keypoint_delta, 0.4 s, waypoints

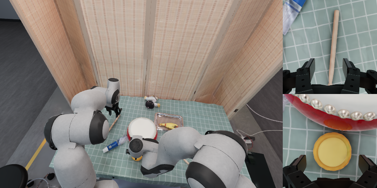R 3 993 340, 2 98 21, 100 0 -5, 85. L -191 916 614, -9 98 -18, -94 -2 34, 46. Camera 1059, 3 73 68, 100 -4 0

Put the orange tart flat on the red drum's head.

R500500500 L487519502501501502496498492
